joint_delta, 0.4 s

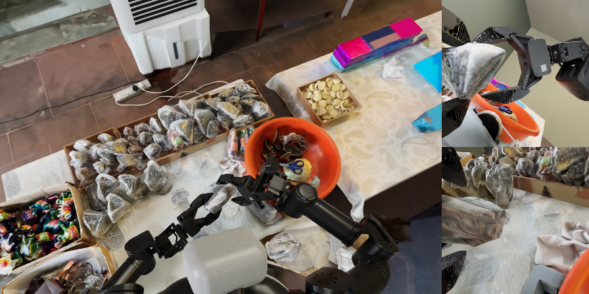R joints -35 -50 53 -113 -156 10 -49, 409 -25 193, 18 67 -72, -50 -57 -65, 92. L joints 3 37 -36 -94 -36 -30 15, 378 -2 194, 59 -80 11, -41 -41 -82, 68. Camera 40 10 1389, 42 -3 -91, -5 -100 1

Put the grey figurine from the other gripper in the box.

R500510505512508502504452 L500500499500500501500460
